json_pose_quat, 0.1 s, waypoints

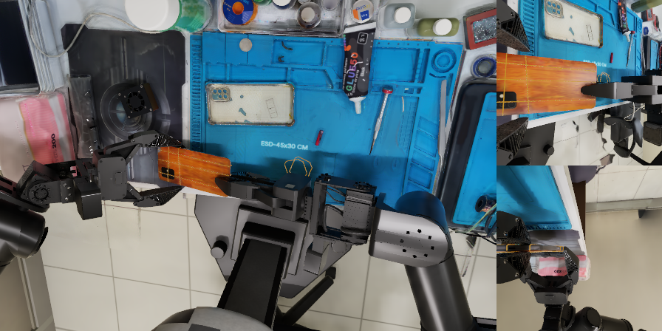R 245 75 68, -10 96 -26, -2 26 97, 8. L 244 163 40, 7 -77 -64, -100 -10 1, 86. Camera 527 -64 733, -34 13 -93, 15 -97 -19
{"right": {"position": [0.245, 0.075, 0.068], "rotation": [0.032, 0.040, -0.792, -0.609], "gripper": 0.008}, "left": {"position": [0.244, 0.163, 0.040], "rotation": [0.288, 0.671, -0.608, 0.312], "gripper": 0.086}}

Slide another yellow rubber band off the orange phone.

{"right": {"rotation": [0.030, 0.043, -0.791, -0.609], "gripper": 0.000}, "left": {"position": [0.245, 0.161, 0.041], "rotation": [0.288, 0.670, -0.609, 0.312], "gripper": 0.081}}
